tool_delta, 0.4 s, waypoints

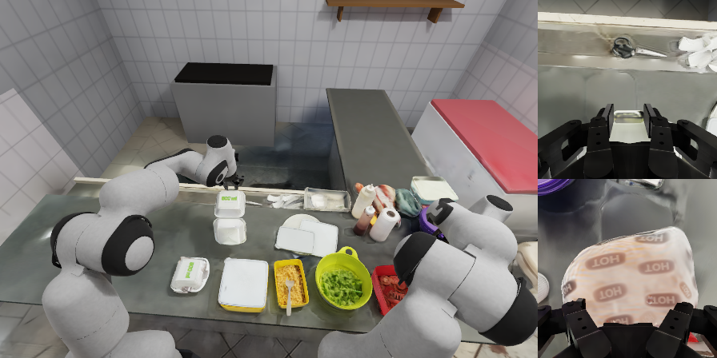R 692 893 442, 0 100 0, 39 0 -92, 71. L -174 818 732, 1 97 23, 100 0 -3, 34. Camera 1072, 0 72 69, 100 0 0

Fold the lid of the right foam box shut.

R500499501500500500500 L501501472501498501499
